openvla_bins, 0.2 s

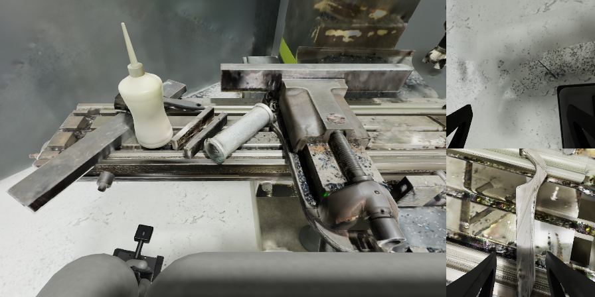R 665 -34 472, -20 8 98, 95 -21 21, 46. L -251 342 670, -17 26 95, 97 23 10, 89. Base. Camera 362, 1 -69 -72

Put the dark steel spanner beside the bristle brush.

130 130 129 127 129 130 130 128 128 128 128 128 128 253 128 128 128
